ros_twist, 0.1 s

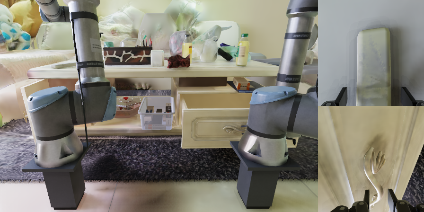R 193 -375 111, 71 57 -41, -50 0 -86, 29. L 655 427 370, 16 -6 -99, -38 -92 0, 77. Camera -570 -3 493, 94 1 -33, 0 -100 -1

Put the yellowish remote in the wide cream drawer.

right_twist: {linear: {x: 0.000, y: 0.000, z: 0.000}, angular: {x: 0.00, y: 0.00, z: 0.00}}
right_gripper: {position: 0.029}
left_twist: {linear: {x: -0.004, y: 0.000, z: -0.011}, angular: {x: -0.01, y: 0.01, z: 0.02}}
left_gripper: {position: 0.035}
